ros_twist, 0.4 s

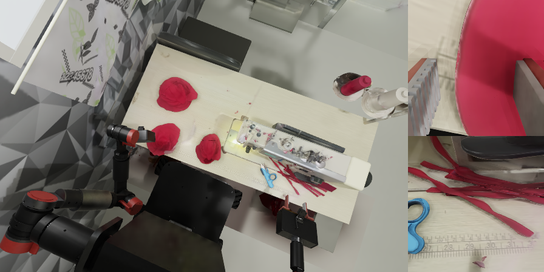R 316 -403 139, 78 1 -63, 0 -100 -1, 70. L 311 318 20, 6 -13 -99, 41 -90 15, 34. Camera 313 15 1044, 12 5 -99, 39 -92 0

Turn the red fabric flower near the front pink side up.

right_twist: {linear: {x: 0.000, y: 0.000, z: 0.000}, angular: {x: 0.00, y: 0.00, z: 0.00}}
right_gripper: {position: 0.070}
left_twist: {linear: {x: 0.001, y: -0.001, z: -0.002}, angular: {x: -0.01, y: -0.01, z: 0.00}}
left_gripper: {position: 0.033}
